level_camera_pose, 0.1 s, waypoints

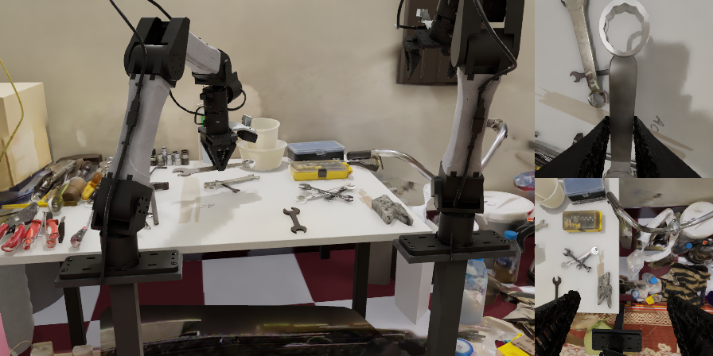R 365 146 1178, -8 90 43, 99 3 12, 94. L -121 377 1232, 1 99 12, 47 10 -88, 27. Camera 456, 0 32 95, 100 0 0
R591536544492590543599503512094 L470594558501599512547510412027

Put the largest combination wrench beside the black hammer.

L469597551504599510522509403013
